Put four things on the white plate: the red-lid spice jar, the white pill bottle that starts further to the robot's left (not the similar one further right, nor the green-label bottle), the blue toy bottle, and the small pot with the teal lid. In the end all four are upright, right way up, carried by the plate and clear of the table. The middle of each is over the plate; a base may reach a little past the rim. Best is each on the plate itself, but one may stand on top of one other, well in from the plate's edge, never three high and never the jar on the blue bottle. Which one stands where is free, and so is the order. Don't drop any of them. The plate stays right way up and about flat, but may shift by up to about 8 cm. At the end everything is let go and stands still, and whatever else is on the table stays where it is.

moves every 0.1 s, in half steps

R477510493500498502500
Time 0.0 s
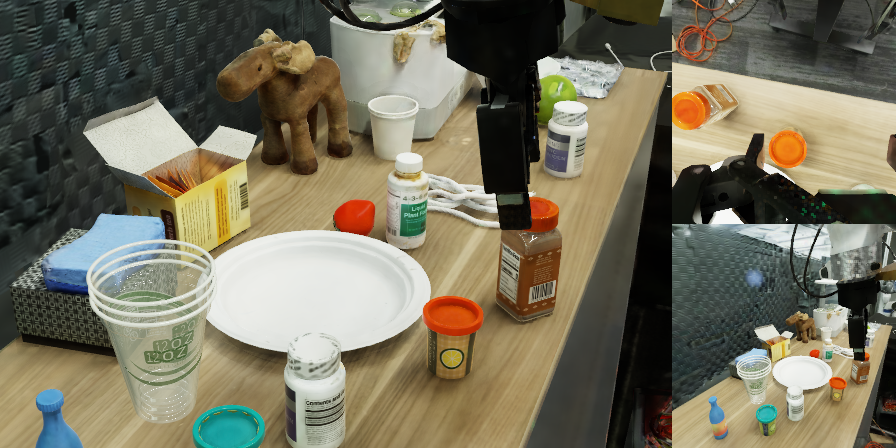C528 R532585411520598507477511403084e622472370

R452522486499498506500
R404544471495494513500
R363560460491492521500
R334574452488490526500
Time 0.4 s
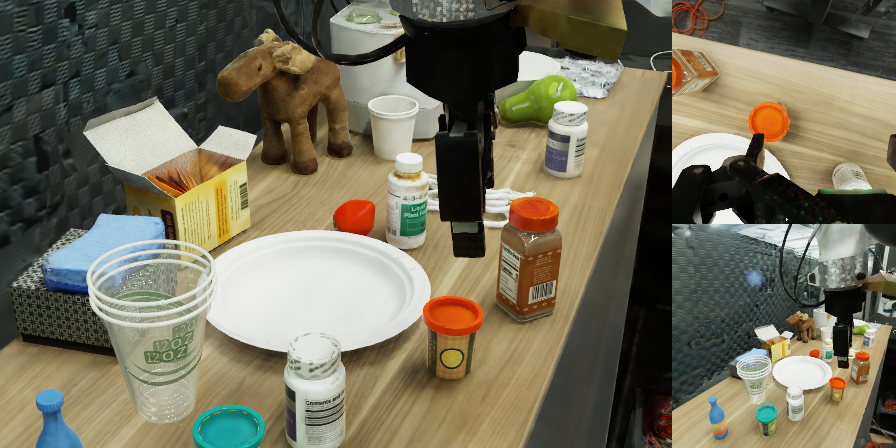C528 R520590407513599506481509402084e616473372

R321582449486488528500
R339574457487490522500
R360564464488492516500
R404540479492496510500
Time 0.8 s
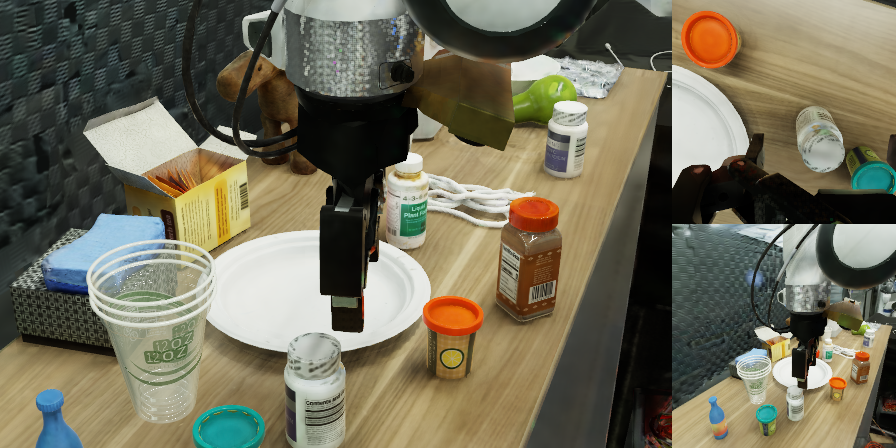C528 R499601400502600502485502401084e601476378

R439518489494498507500
R464504496
R478494497
R484492497
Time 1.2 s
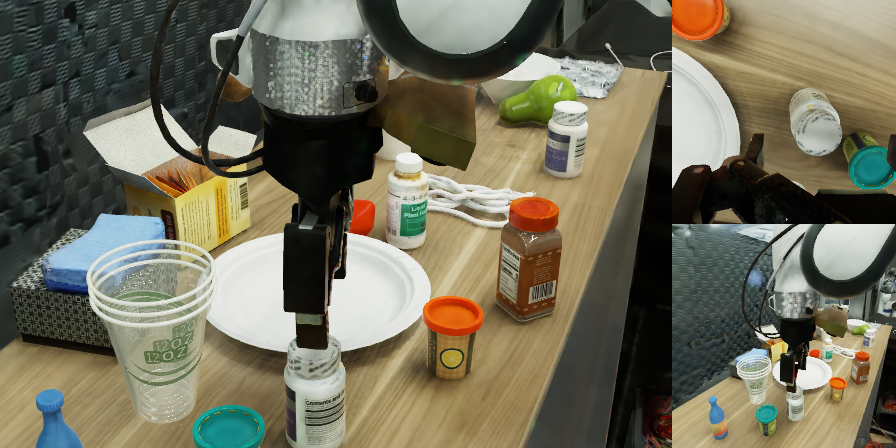C528 R495603400501600501486501401084e596478380

R487494495
R491496496
R495500497
R498500500
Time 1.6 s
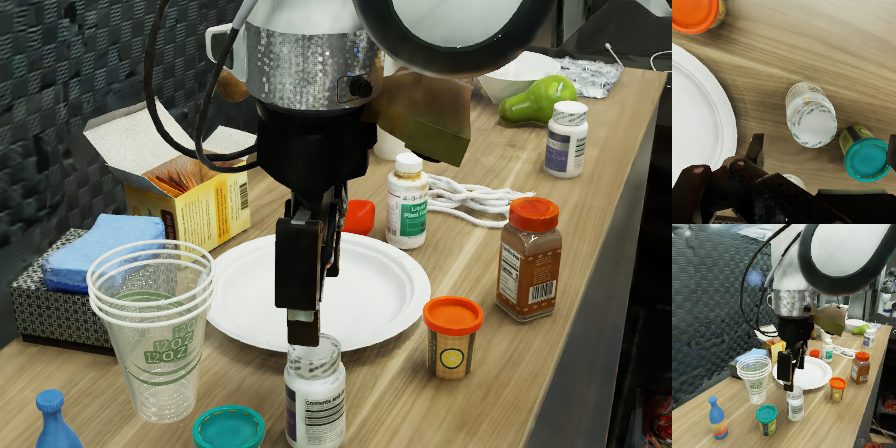C528 R494603399500600500485500401084e596478380

hold
hold
hold
R501526504
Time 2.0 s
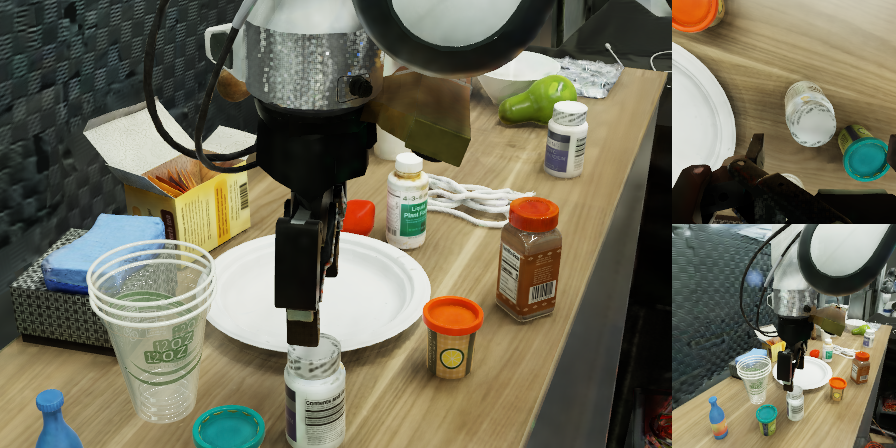C528 R493603399500600500486500401084e595479380

R503550507
R505574507
R507592508
R507582508
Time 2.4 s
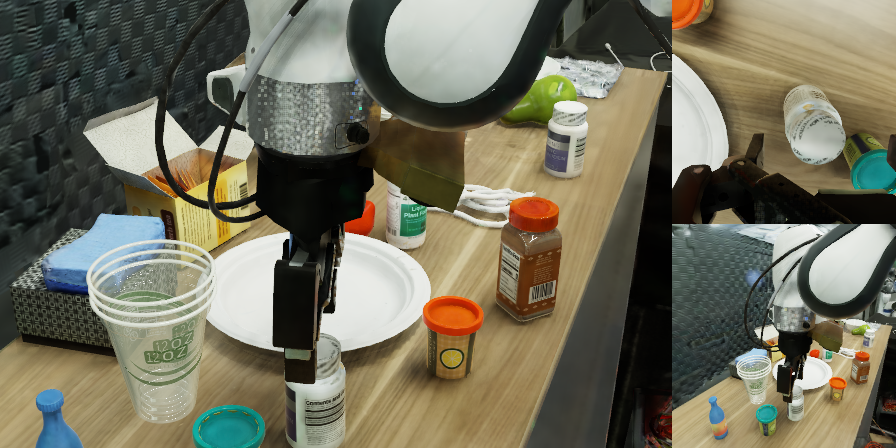C528 R493612399499600498485498401084e591481382

R507568508
R508540512
R508518512
R507504514506500499500
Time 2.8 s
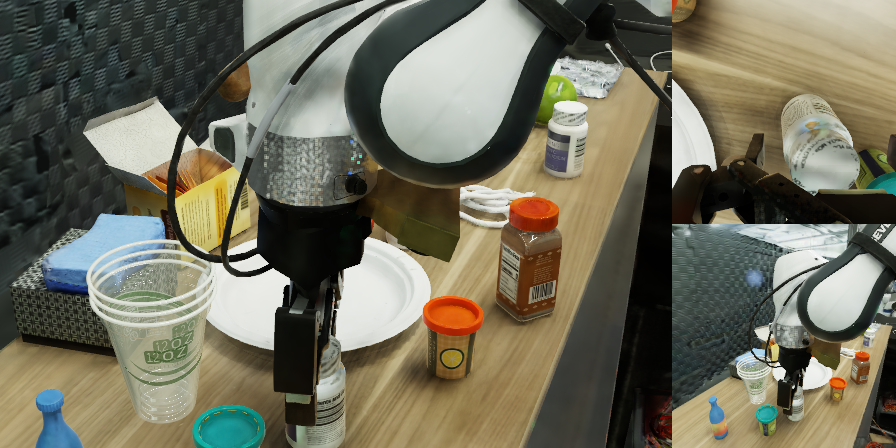C528 R493619398499600497485497401084e587483384

R507498514506500499500
R507498514506500499460
R507498514506500499460
R508496510504500499460
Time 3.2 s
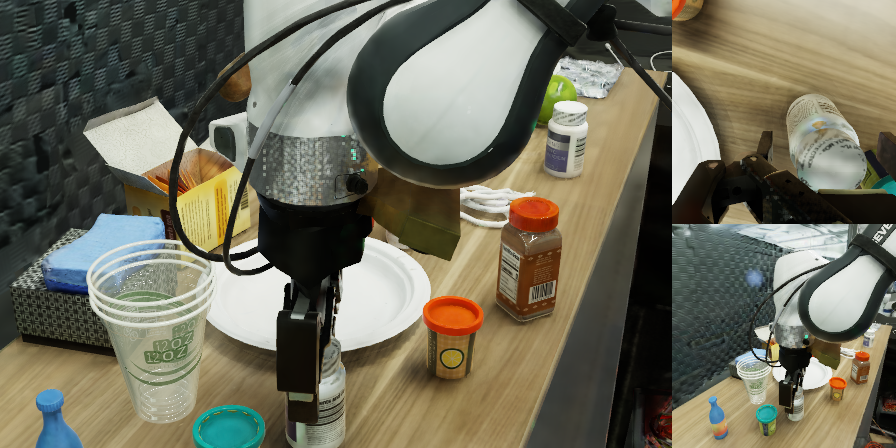C528 R493619400500600498486498401068e587484384

R507496506504502499460
R506496501502502498460
R505496497502502498460
R505496497500500500460
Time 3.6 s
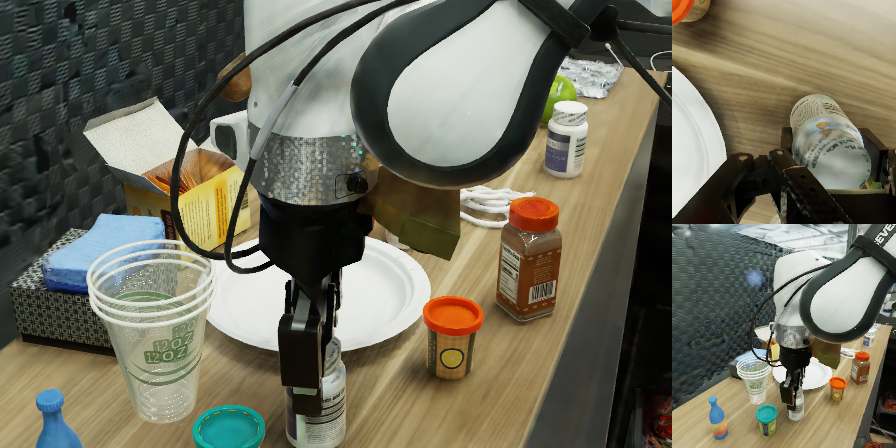C528 R493619400500600500486500401046e587483384

R505498497500500500460
R505496497500500500460
R505496497
R505496497
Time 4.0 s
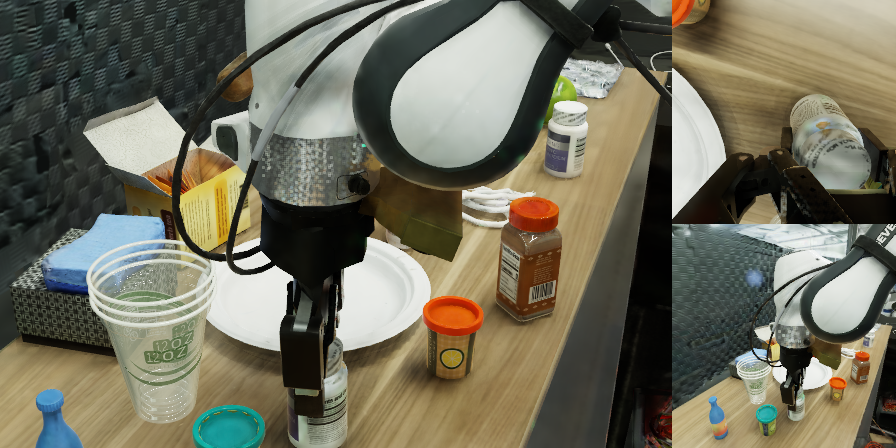C528 R494619400500600500486500401046e587483384

R502498498
hold
R500478500
R498458502
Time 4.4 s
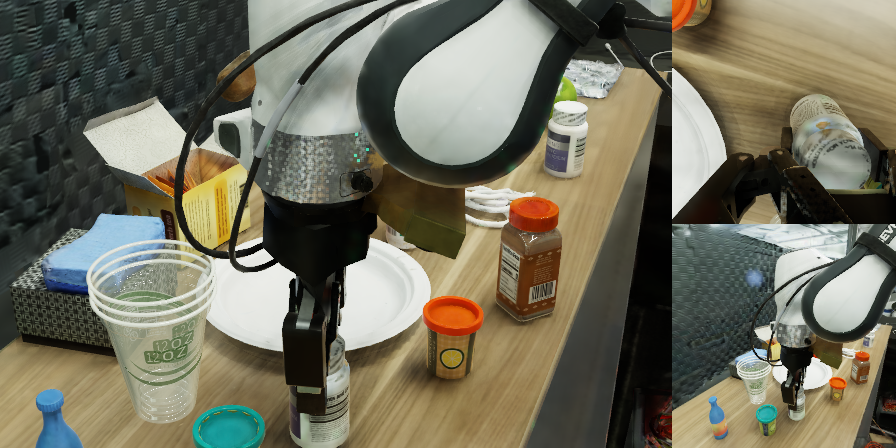C528 R494618400499600500486500401046e588483383

R492420529500506500490
R488392555498510498490
R477390597497516497490
R466400628495522497490
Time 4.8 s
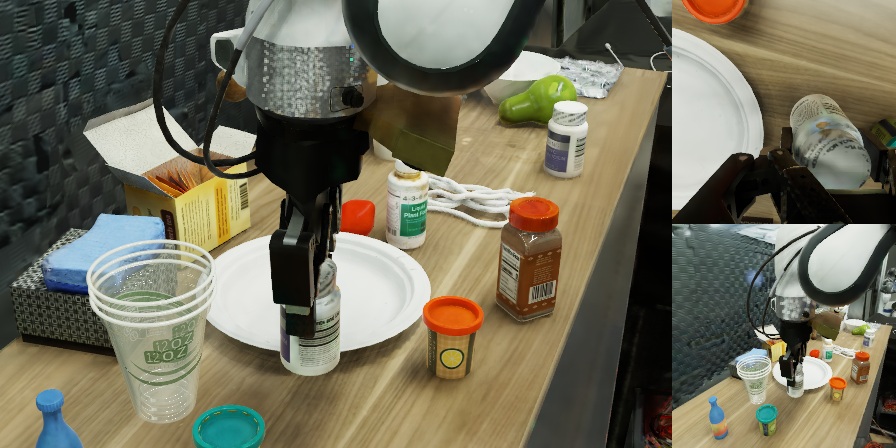C528 R492604410498600503480502402046e593480383

R457436650495524497490
R449466661493524496490
R445522652491520496490
R442570639491518496490
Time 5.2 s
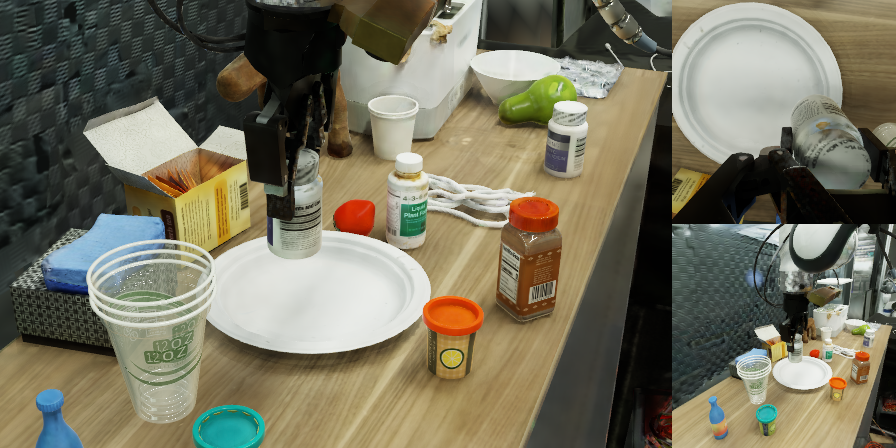C528 R488596434498600504466503406046e591482388

R449606595491514496490
R457620556491510496490
R462592525492504498490
R465556509494502501490
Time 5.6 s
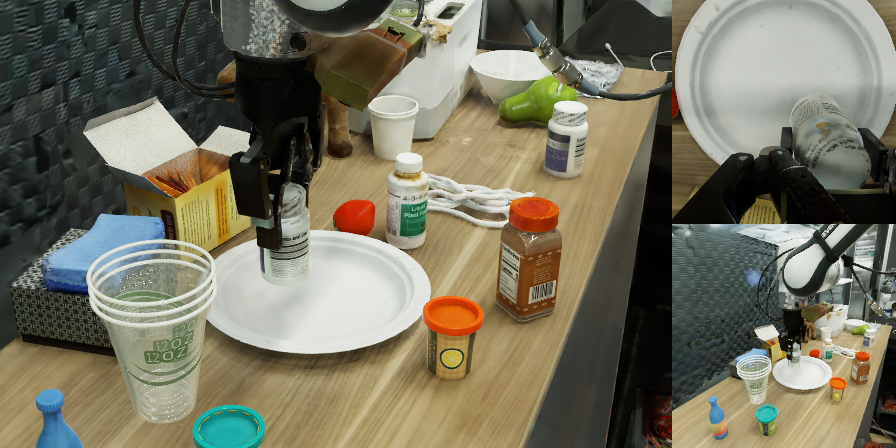C528 R486609443501600502461502408046e582490395

R471526504494502501490
R473510502
R477508501
R482510498
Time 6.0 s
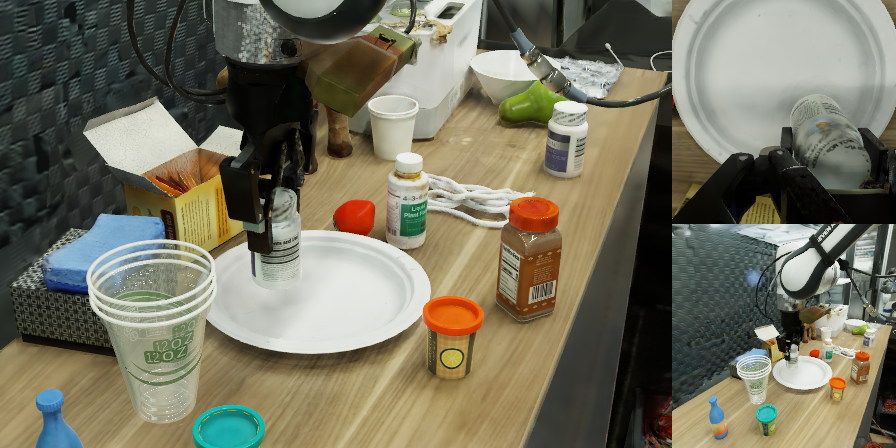C528 R484610444500600502460502408046e580491396

R486514497
R491512496
R497508497
hold
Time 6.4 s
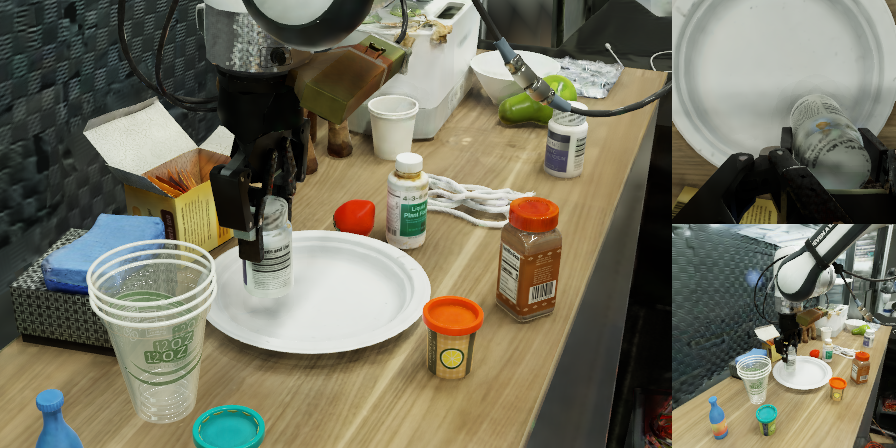C528 R482612443500600500460500408046e579493397

hold
R504496501
R504496501
R504496501
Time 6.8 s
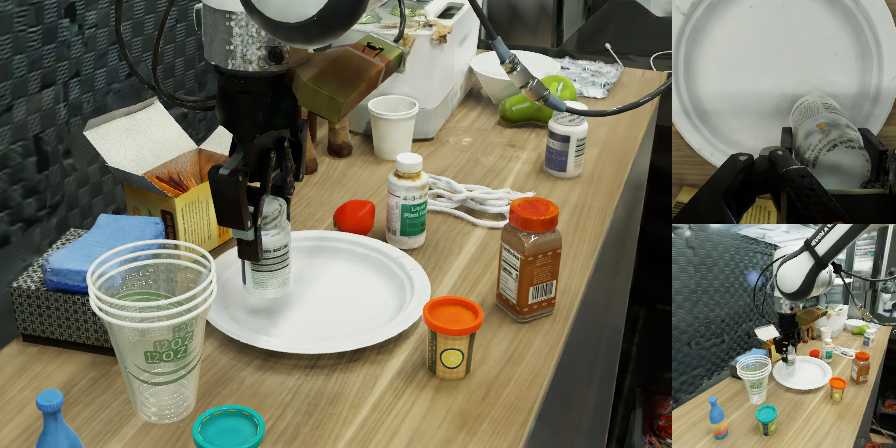C528 R482612443500600500460500408046e579493397

R504498499
R502498498
R503498497
R503498497
R504498499
R504498499
R504498499
R504498499
R504498499
R504498499
R504498499
R500510502
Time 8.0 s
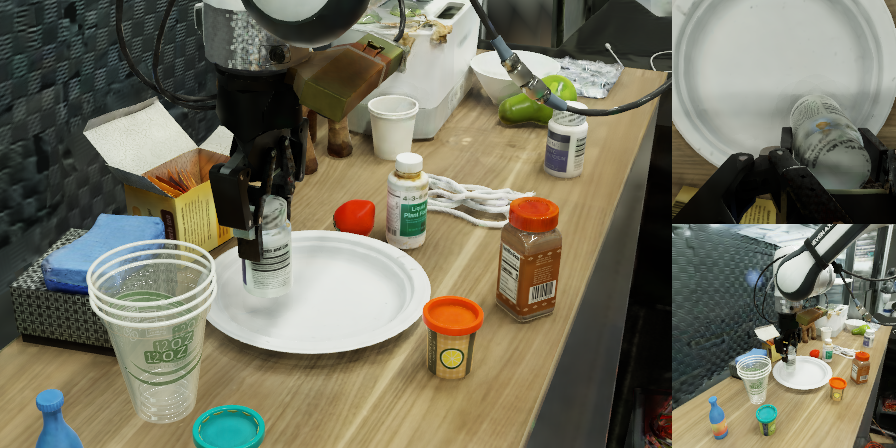C528 R482612443500600500460500408046e579493397

R495522505
R492532507
R490540508
R488542508
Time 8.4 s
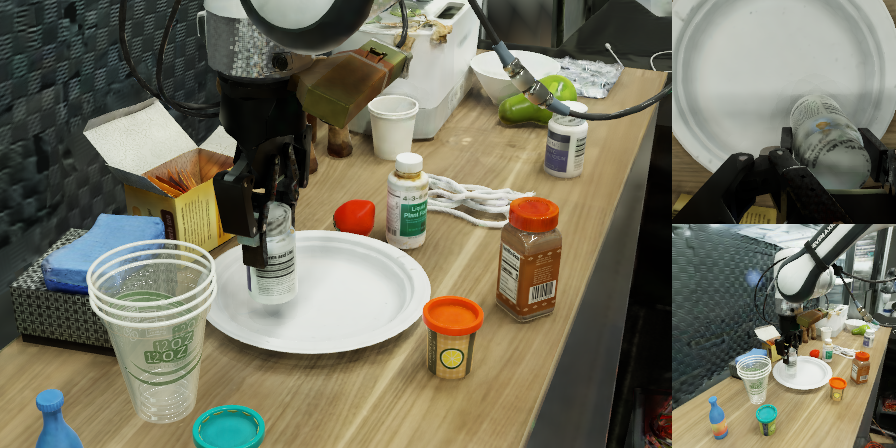C528 R483614443502600499460500408046e578494397

R486542509
R483536511
R481530512
R481524512503500505520
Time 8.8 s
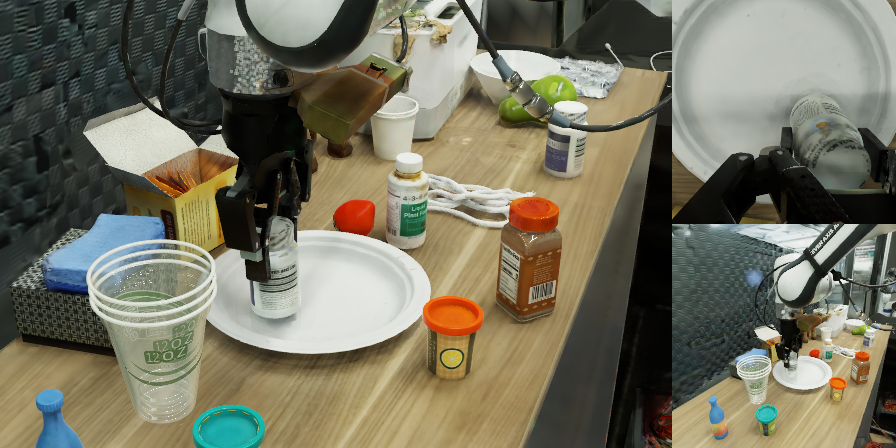C528 R483617443502600498460499408046e577495398

R481520512503500505520
R481518512503500505520
R481518512503500505513
R481490512503500505523
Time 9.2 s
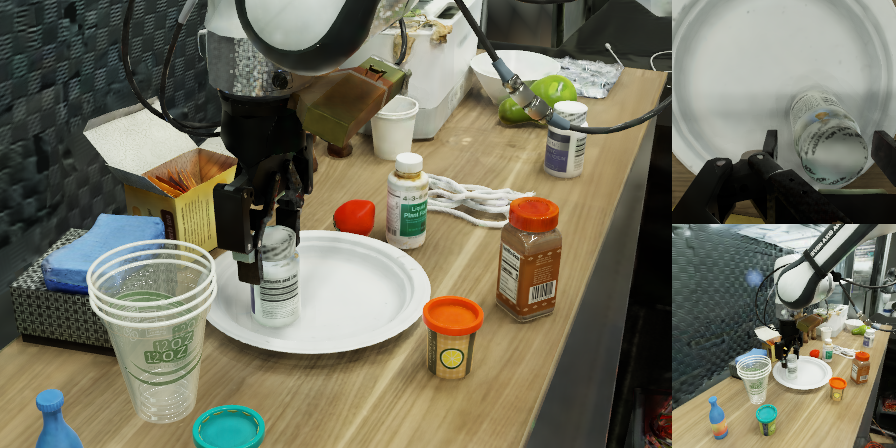C528 R483617443501600499460499408066e577495398

R486462509503500505518
R489406506503500503518
R494356499502500500512
R500328461500500498505
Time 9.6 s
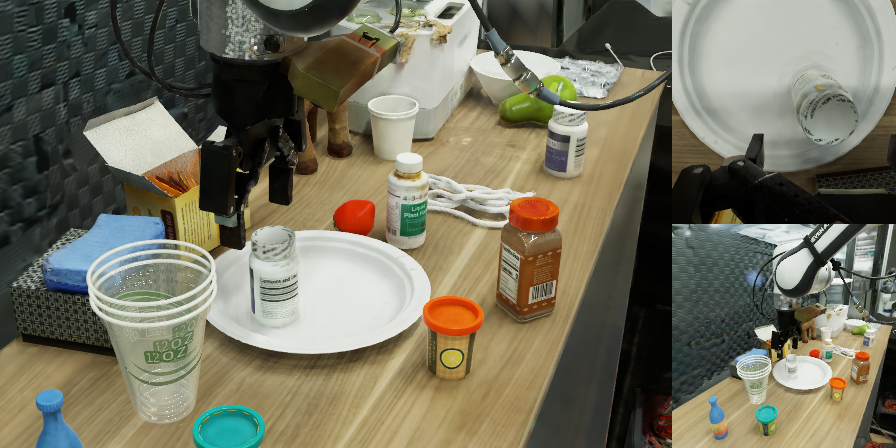C528 R480606445499600500460500408084e580492396

R504318425
R505358370
R505402333
R508456309
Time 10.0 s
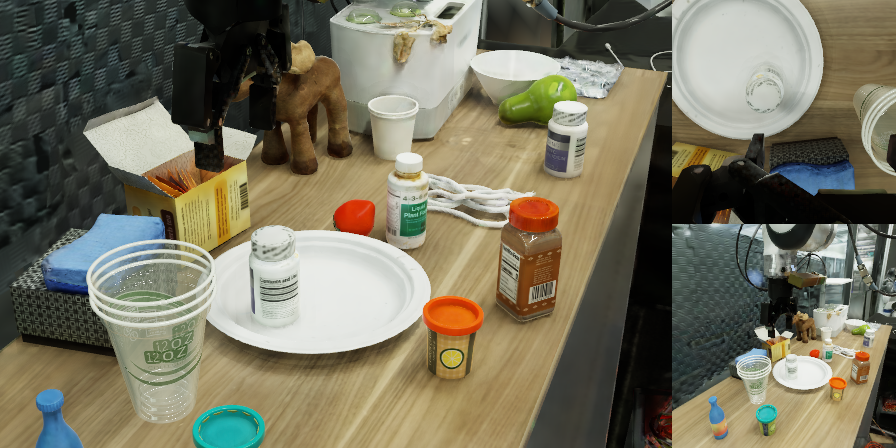C528 R477585427498600500462499407084e587484388

R514492302499504496500
R518528312501504494500
R518548322501506496500
R512590359502506498500
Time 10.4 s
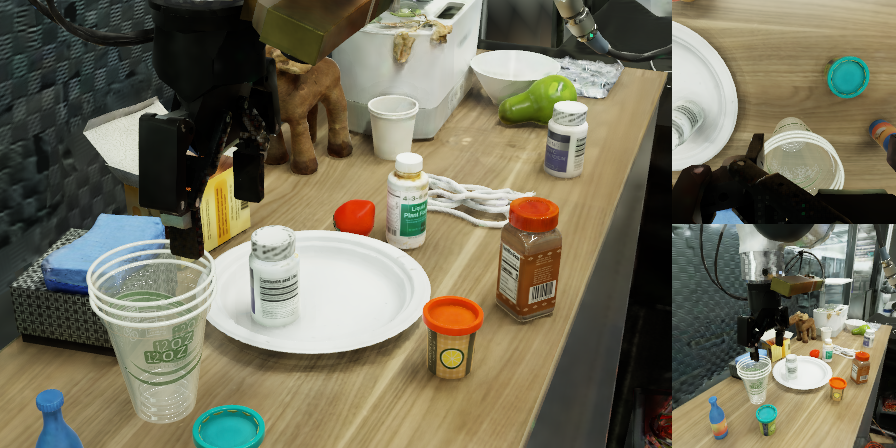C528 R477588397501600498463498407084e589482381

R511624392504506501500
R509632440506506501500
R503630476506506501500
R498586498506504501500
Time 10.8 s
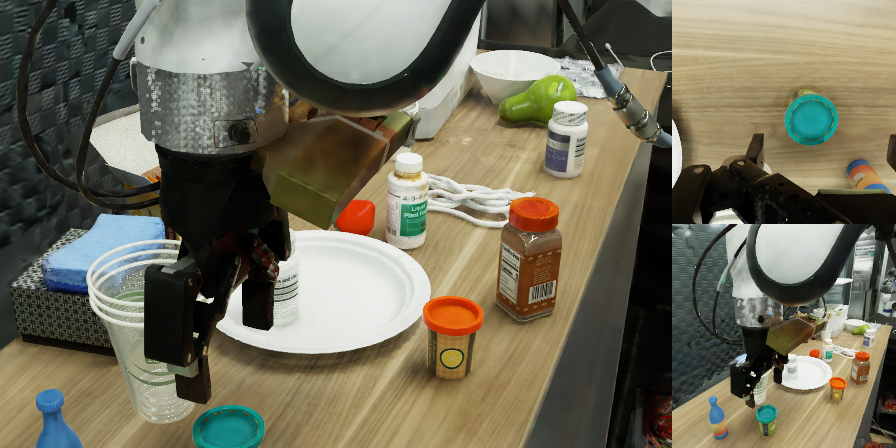C528 R479606385500600498462498407084e585484379

R494546507506504501500
R494514509506504501500
R494498511506504501500
R494496511506504501500
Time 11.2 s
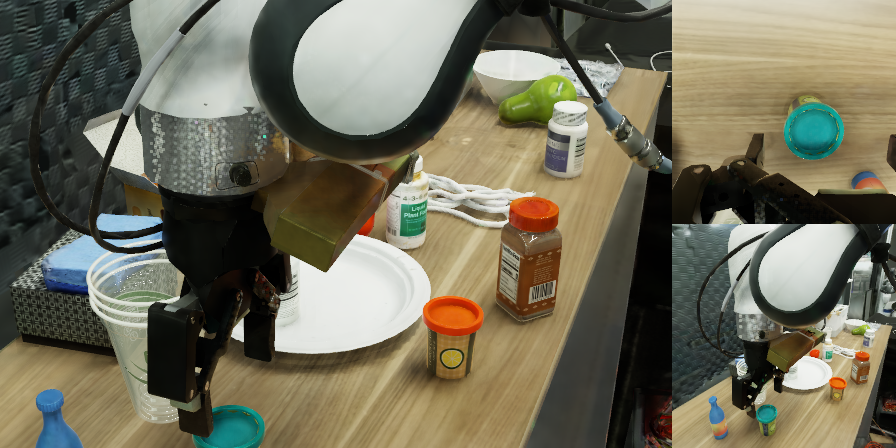C528 R479611385501600498462498408084e582486380

R494496511506504501500
R496496509
R497498505
hold
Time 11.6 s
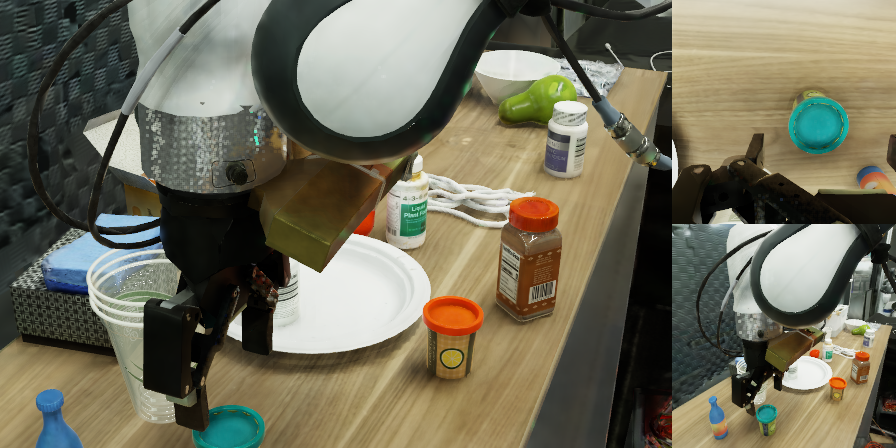C528 R479610386500600500460500408084e582486380

hold
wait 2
R500516498
R501534496
R501552496
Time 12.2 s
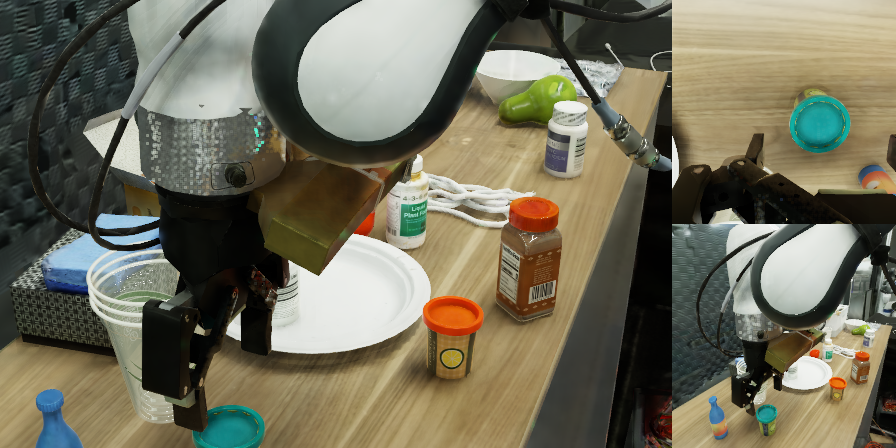C528 R478611387500600500460500408084e582486380

R503566497
R503566497
R502558498
R500540498
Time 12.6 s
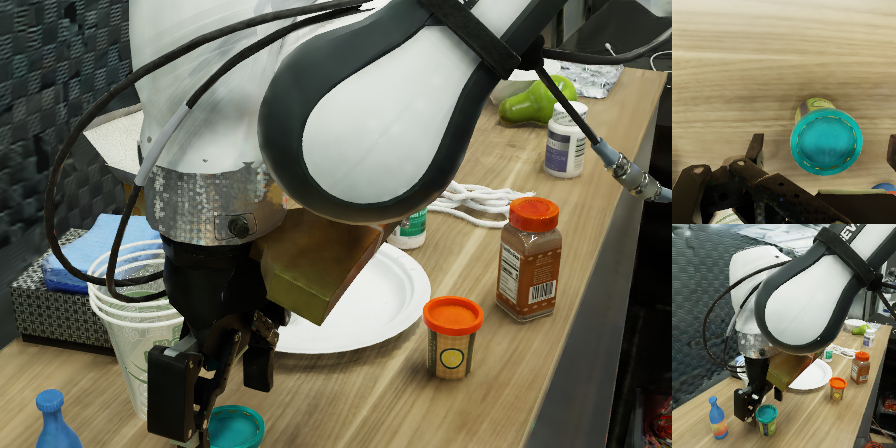C528 R479619386500600500460500408084e578489381

R500522498
R500512498
R500506498
R500506498500500500460
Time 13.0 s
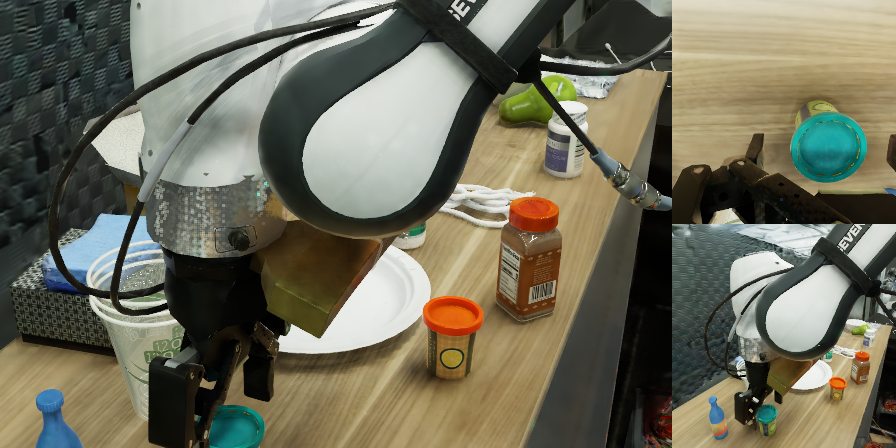C528 R479621386500600500460500408082e577489381

R500506498500500500460
R500506498500500500460
R502506498500500500460
R502506498500500500460
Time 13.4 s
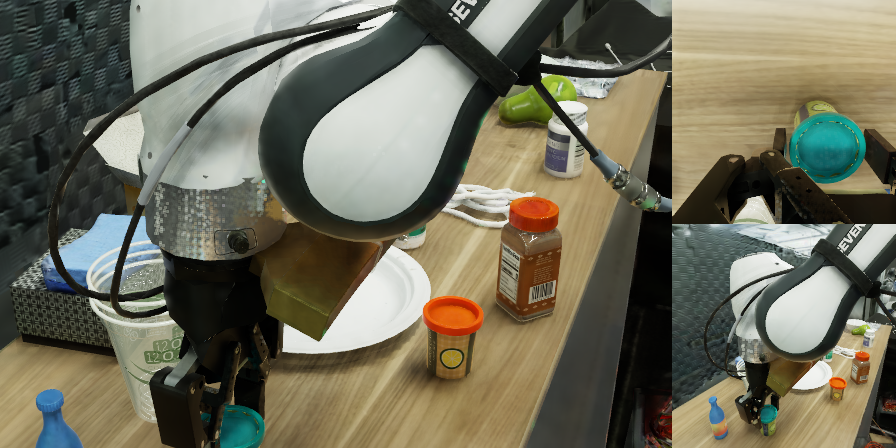C528 R478621386500600500460500408053e577489381

R502504500500500500460
R502504500500500500460
R502504500500500500460
R502504500500500500460
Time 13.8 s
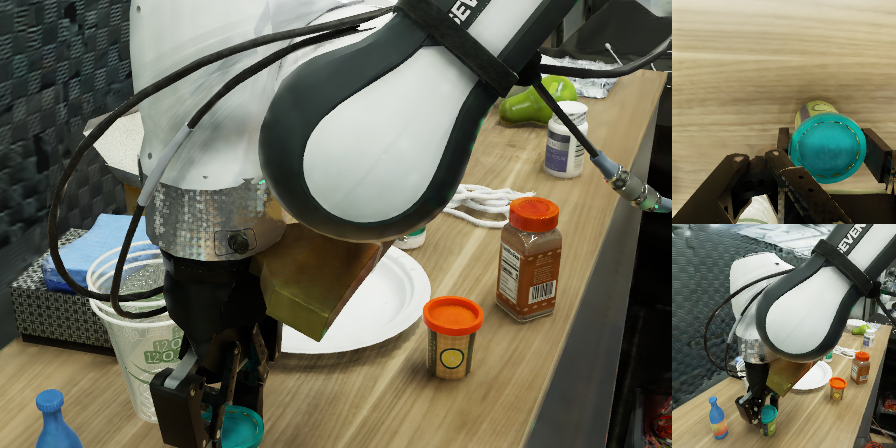C528 R478621386500600500460500408050e578489381

R502504500
R502504500
R502504500
R502504500
R502482500
R502462500
R502414500
R502364500
R508320502
R513294499
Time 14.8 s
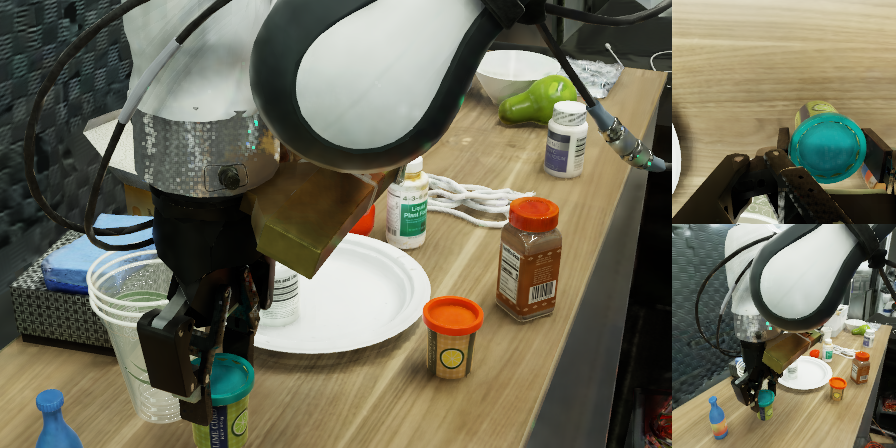C528 R477607388498600502460501409050e583485380

R528302522495498497490
R541320548493496496490
R558388590493496496490
R570446623493496496490
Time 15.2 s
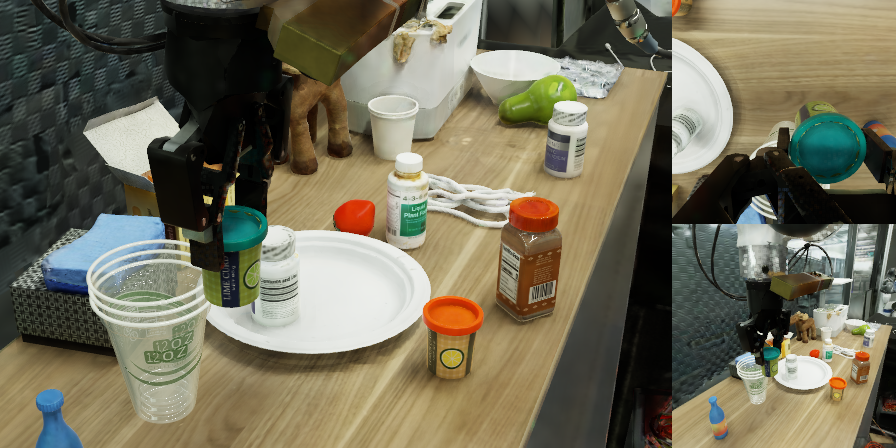C528 R480584398498600503459502409050e594479378

R576504639493496494490
R578540640491496494490
R571564628492494498490
R559576617491494502490
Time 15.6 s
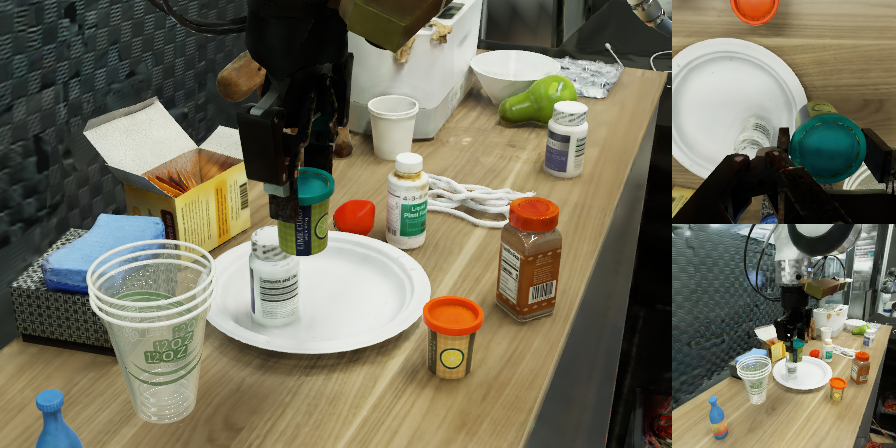C528 R492591422501600503459503409050e596479383

R545598596491494502490
R534616579493496503490
R516612548493496503490
R505602524493496503490
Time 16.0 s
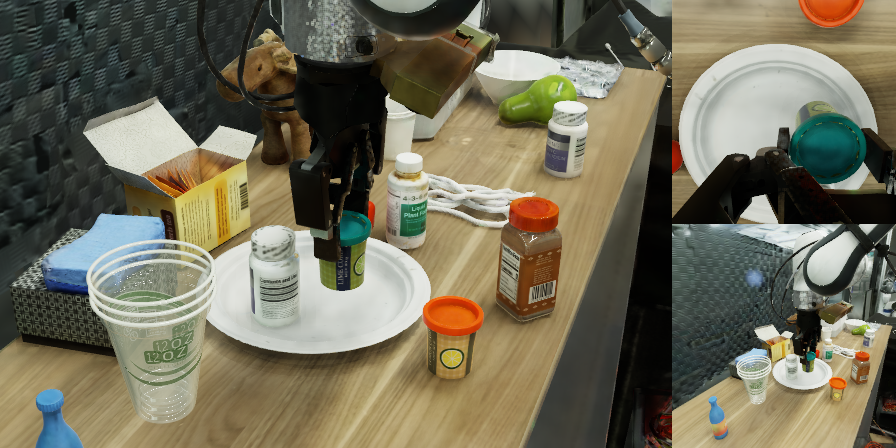C528 R499609435501600502459503409050e591482389

R495560505493494503490
R490522498495494503490
R488494497495496503490
R488480497497496503490
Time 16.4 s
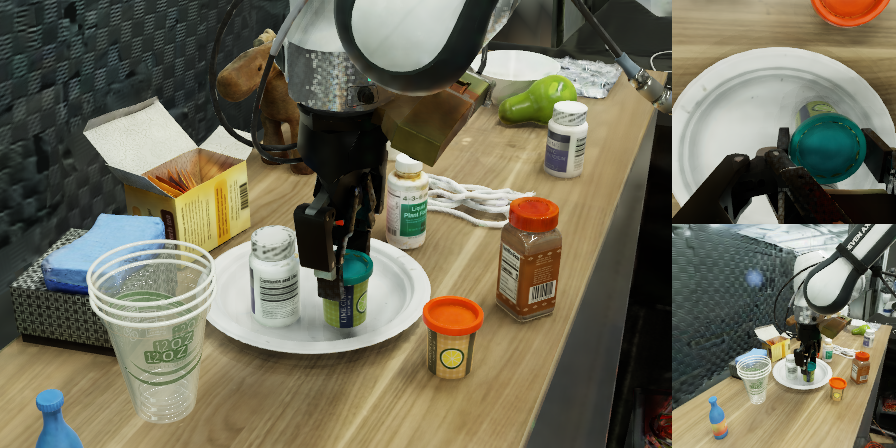C528 R499617436502600501459502409050e588485392

R490478498497496503490
R490480498497496503490
R493482496
R495484495
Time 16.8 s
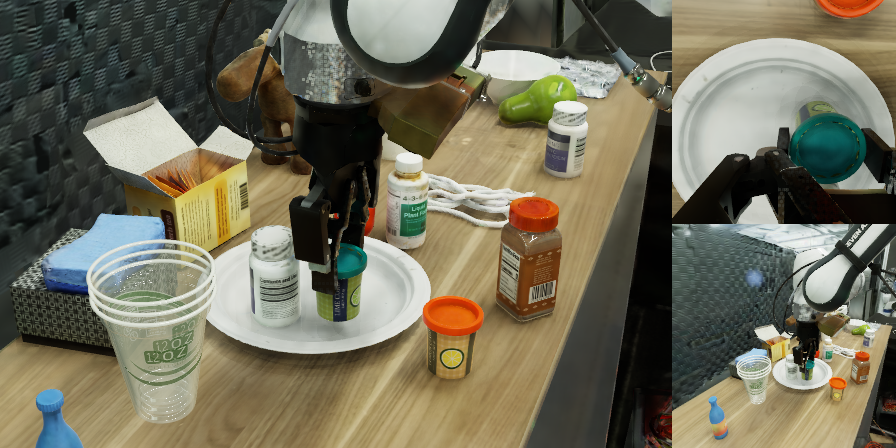C528 R498615436500600501461501408050e588485392

R499490494
R503494495
R505498495
R507502497
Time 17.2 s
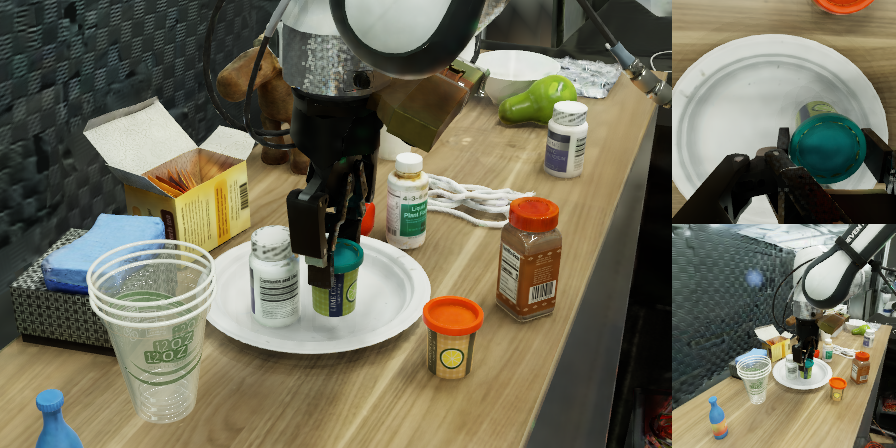C528 R497614436499600501461500408050e588485391

R507502497
R504502499
hold
hold
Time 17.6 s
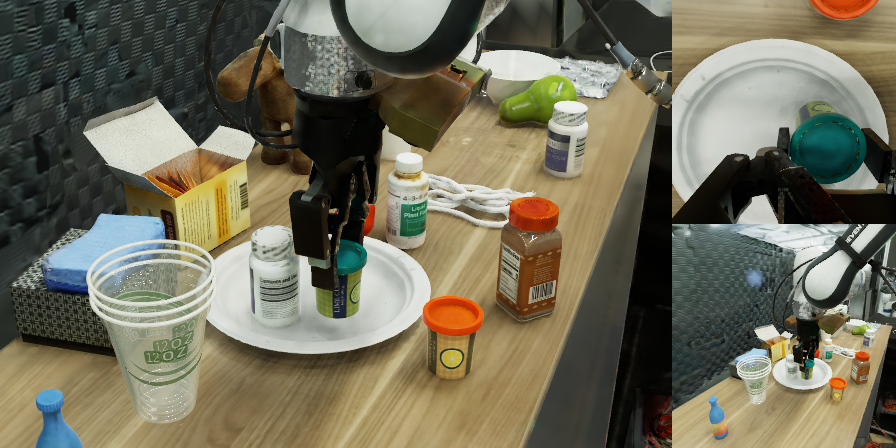C528 R498614435500600500461500408050e588485392

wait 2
R493510505
R483520511
R483530511
R481542510
R483544511
R481544510
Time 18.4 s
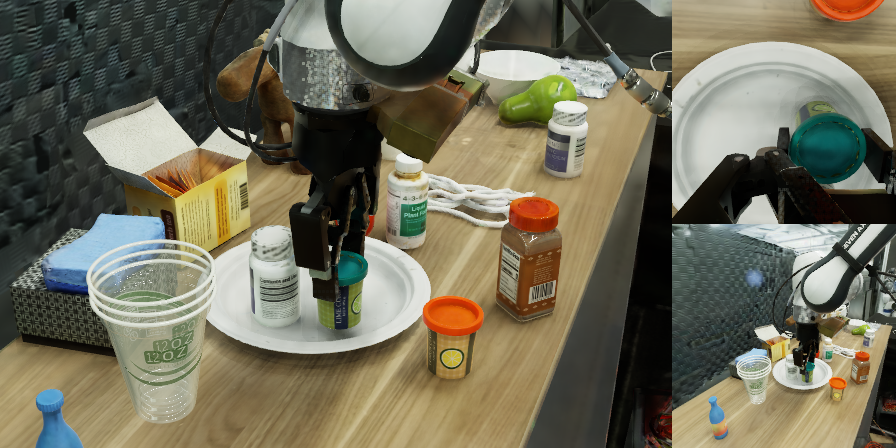C528 R498617435502600499461500408050e587486393

R479536512
R479530514
R479524514503500505520
R481520512503500505520
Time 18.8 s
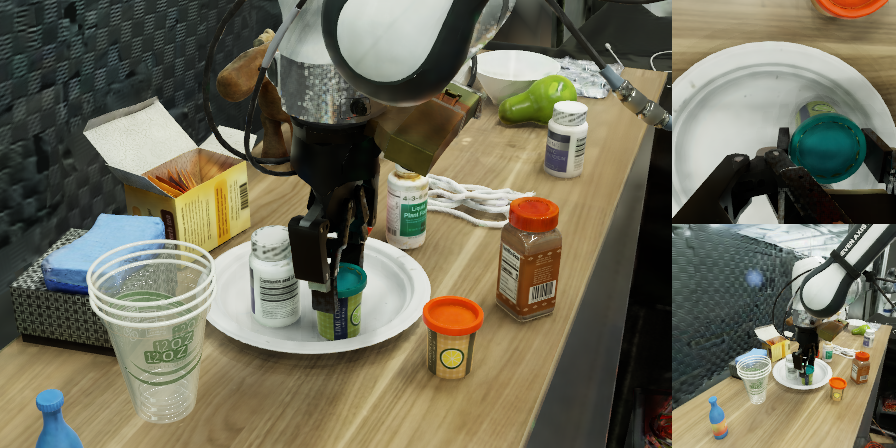C528 R498620435502600499461500408053e585487393

R481516512503500505520
R481516512503500505514
R481490512503500505519
R483464511503500505514
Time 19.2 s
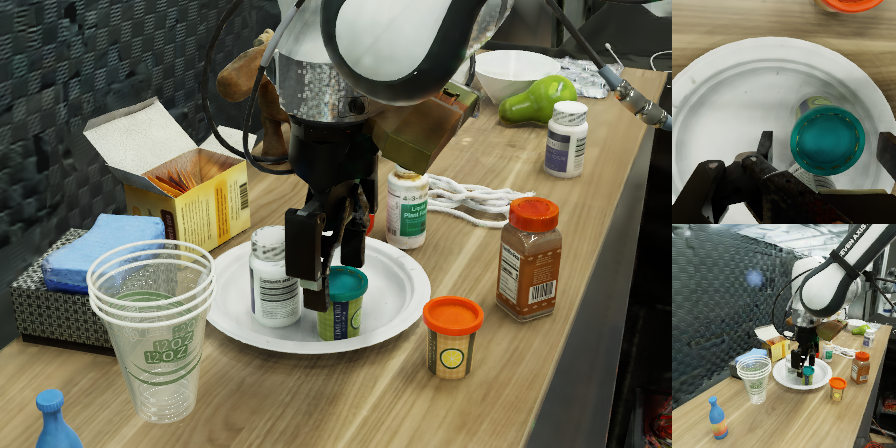C528 R497619436501600499461500408077e586487393

R481412502502500502511
R485368493
R469346454
R451344422
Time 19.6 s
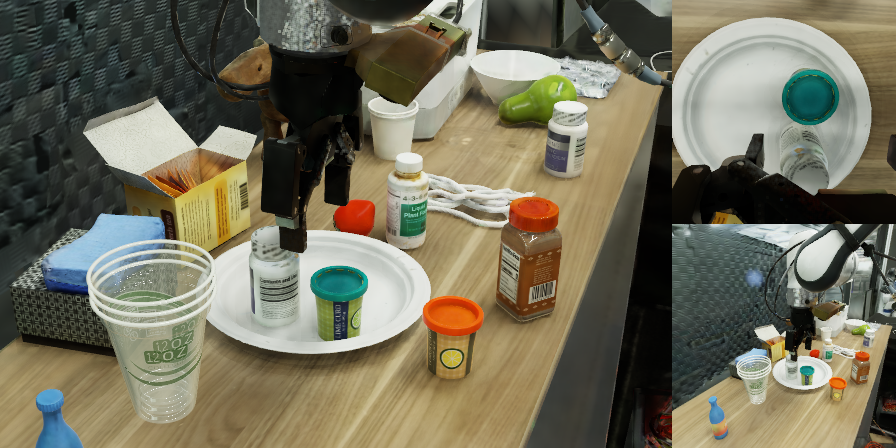C528 R492602434500600500462500408084e589484390

R429386384
R411430360
R399474351
R395500353501506496500
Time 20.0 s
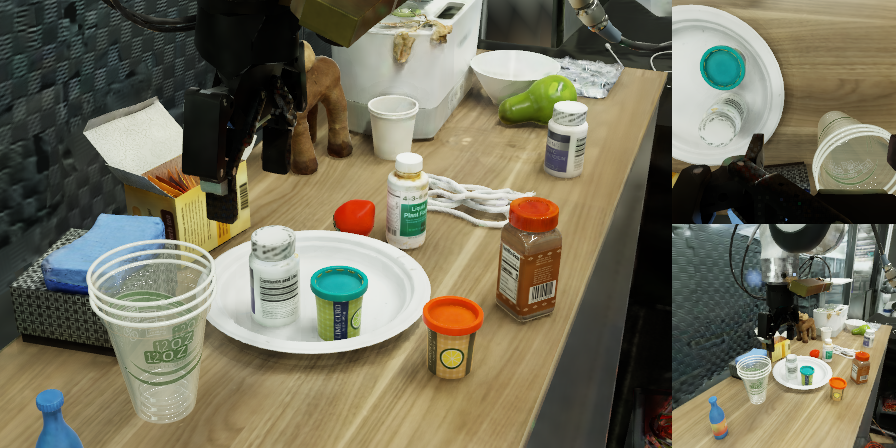C528 R480588413498600499463498407084e590482384

R387514361501506496500
R383520367503506495500
R380526372505506495500
R380532374505506495500
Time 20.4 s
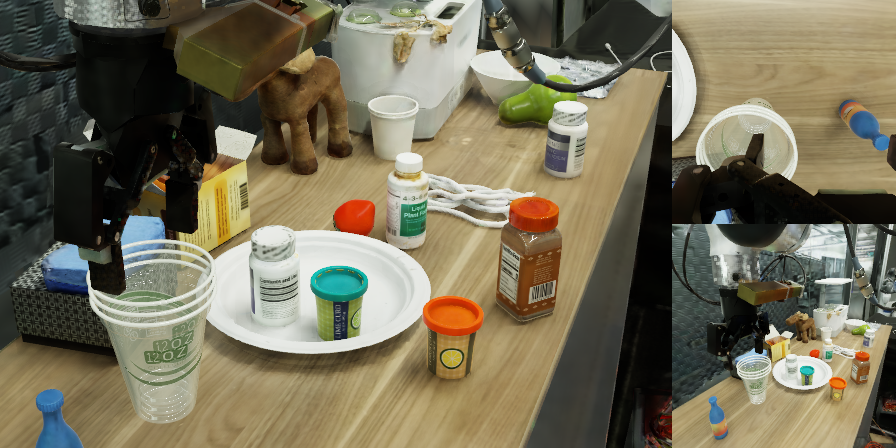C528 R464589389498600497463497407084e580487380

R398548402505506495500
R417560429507506495500
R445552470507506495500
R466538495507504495500
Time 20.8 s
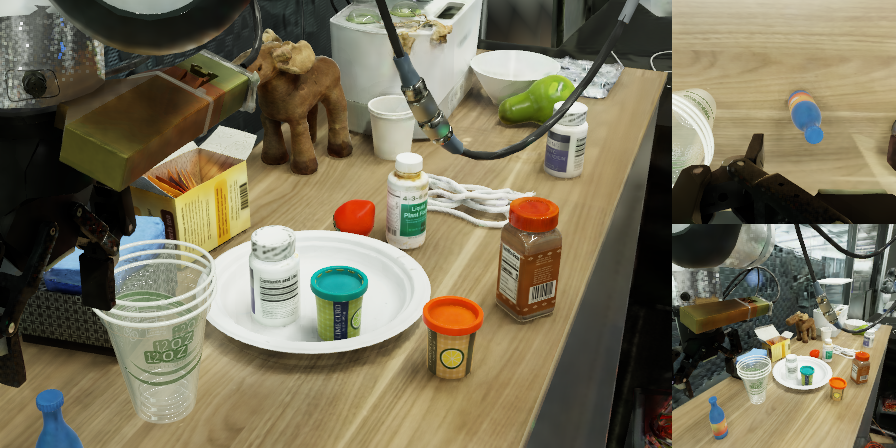C528 R454595376499600497462497407084e571495378

R479520510507504497500
R489508512507504497500
R494504511507504497500
R496506511507504497500
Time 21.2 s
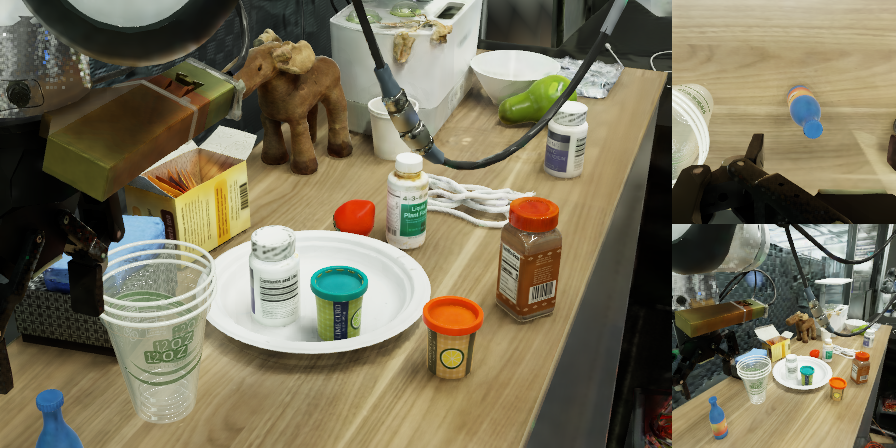C528 R452595377499600498462497408084e569496378

R496510507507504497500
R497510503
R498508500
hold
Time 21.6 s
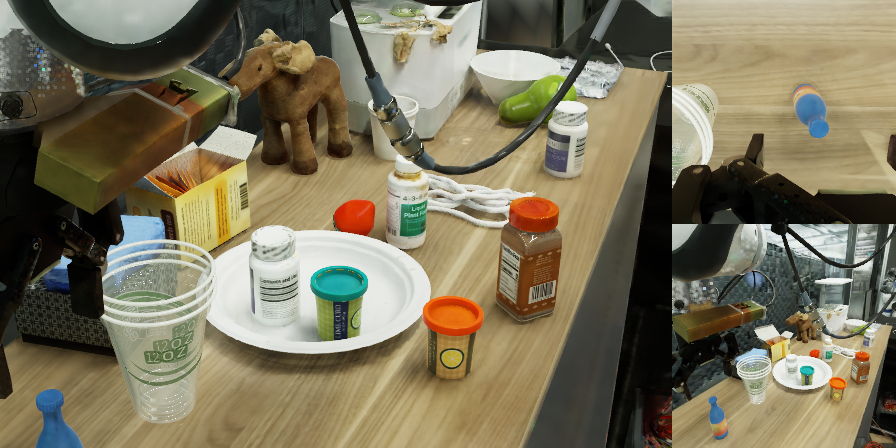C528 R452597377500600500460500408084e568497378

hold
hold
R502496502
hold
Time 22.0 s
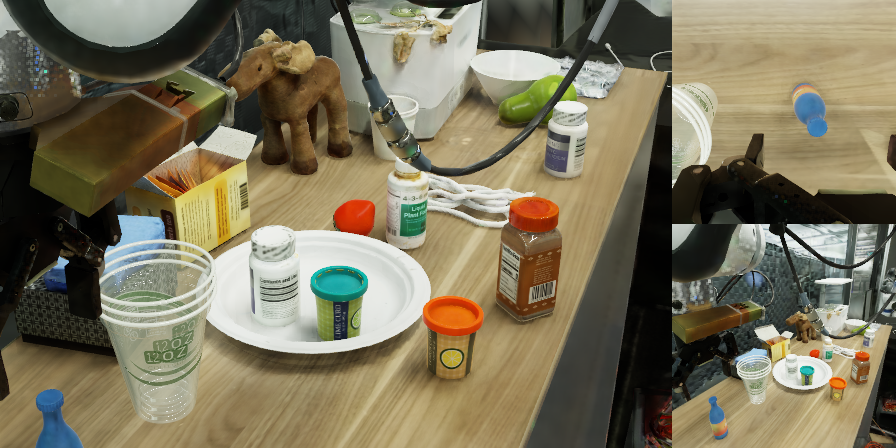C528 R451597377500600500460500408084e567498378

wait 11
R502522500
R502546500
R502562500
R496570499
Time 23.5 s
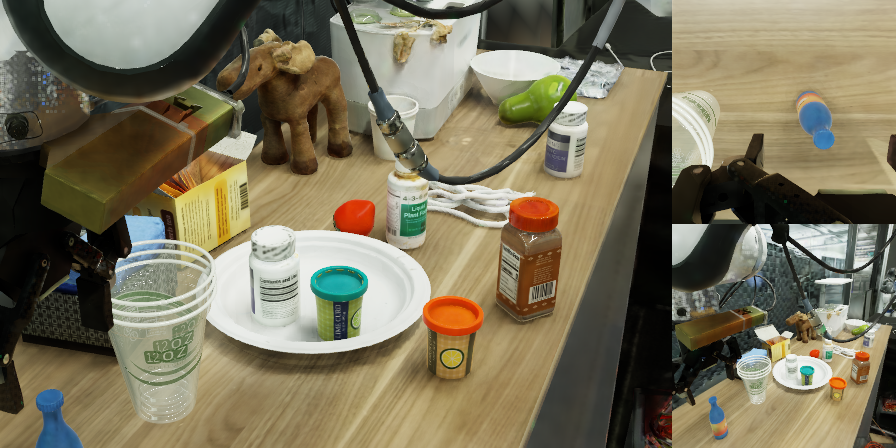C528 R453601377502600500460501408084e567498378

R488556499
R486538499
R484522499499500506460
R484514499501500506460
